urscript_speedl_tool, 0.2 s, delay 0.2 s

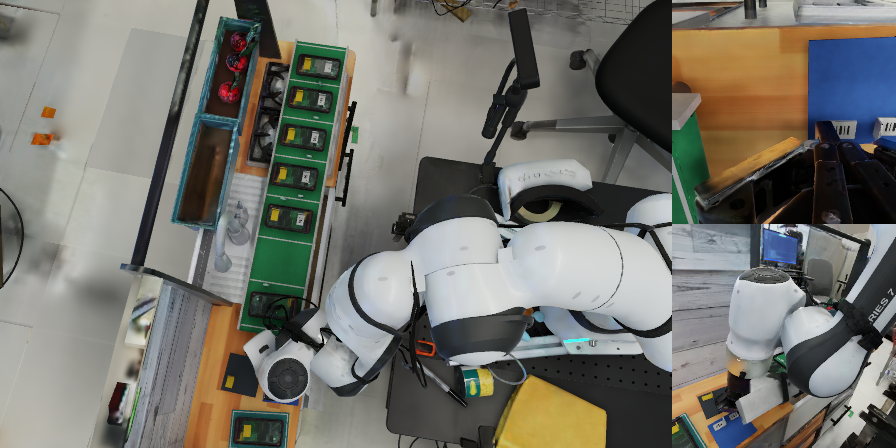R -141 1271 -21, -17 99 3, -16 0 -99, 1. Camera 1291, 0 97 25, 100 0 0

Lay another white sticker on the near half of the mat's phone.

speedl(in_tool([0.010, 0.034, -0.080, 0.00, -0.02, -0.03]), a=5)
rq_move(255)
